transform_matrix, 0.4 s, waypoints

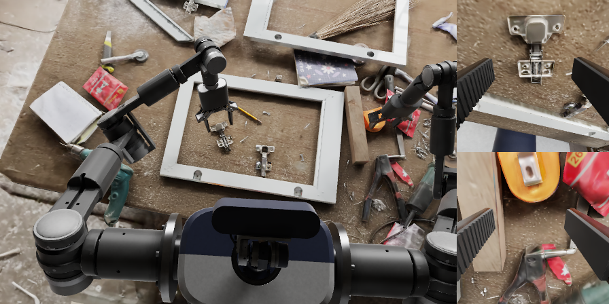R 484 -432 83, 0 0 -100, 13 -99 0, 69. L 456 108 58, -32 -13 -94, 39 -92 -1, 73. Camera -41 46 1296, 31 2 -95, 6 -100 0
right matrix: 0.992 0.128 0.004 0.484 0.128 -0.992 -0.004 -0.432 0.004 0.004 -1.000 0.083; gripper: 0.069
left matrix: 0.864 0.393 -0.316 0.456 0.372 -0.920 -0.127 0.108 -0.341 -0.008 -0.940 0.058; gripper: 0.073

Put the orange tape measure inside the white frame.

right matrix: 0.990 0.141 -0.002 0.482 0.141 -0.990 -0.010 -0.434 -0.004 0.010 -1.000 0.026; gripper: 0.054
left matrix: 0.865 0.389 -0.317 0.456 0.367 -0.921 -0.128 0.107 -0.342 -0.005 -0.940 0.058; gripper: 0.075
